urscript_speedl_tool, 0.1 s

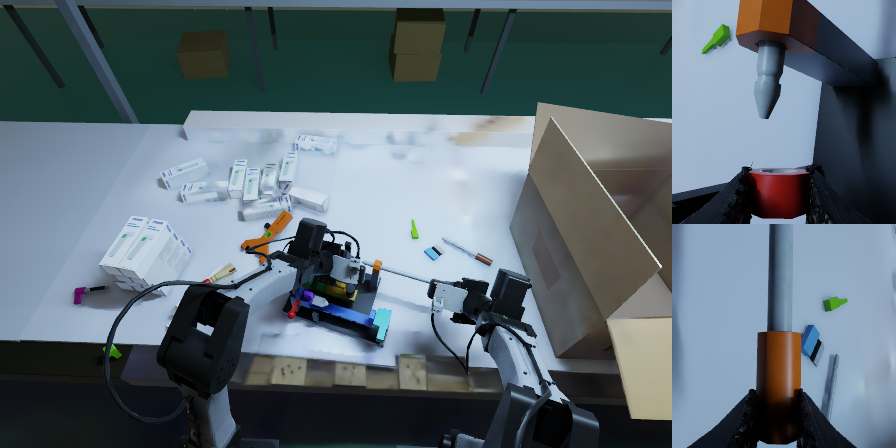R 269 755 402, -27 61 74, 23 -71 67, 20. L 27 765 483, 63 65 43, -16 64 -75, 28. Camera 872, -1 78 62, 100 1 0

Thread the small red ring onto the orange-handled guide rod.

speedl(in_tool([0.000, 0.000, 0.000, 0.00, 0.00, 0.00]), a=5) # right
rq_move(255) # right
speedl(in_tool([0.012, -0.007, 0.005, -0.01, 0.12, 0.14]), a=5) # left
rq_move(255) # left
